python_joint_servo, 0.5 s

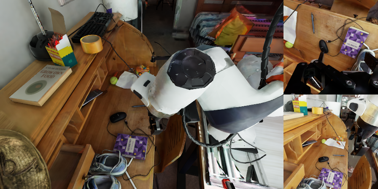R joints 3 -28 30 -154 -14 130 20, 363 133 490, 22 -36 -91, -28 87 -41, 89. Camera 327 443 925, 15 -68 -72, -98 -21 0
arm.servo_j([0.048, -0.496, 0.526, -2.695, -0.249, 2.266, 0.347])
arm.gripper.move(0.089)

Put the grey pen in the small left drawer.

arm.servo_j([-0.128, -0.388, 0.564, -2.798, -0.479, 2.542, 0.455])
arm.gripper.move(0.035)
